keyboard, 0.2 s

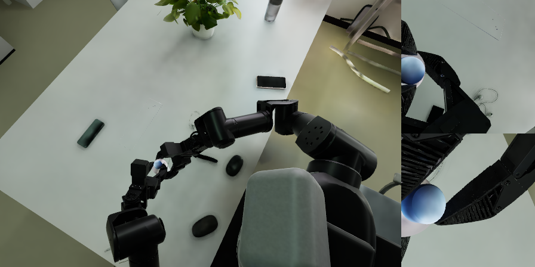R -177 899 168, -70 67 -25, -33 0 94, 63. L -169 831 170, 12 72 68, 98 0 -18, 34. Camera 1023, 0 94 34, 100 0 0

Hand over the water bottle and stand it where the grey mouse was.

R> x17 L> d1 x21
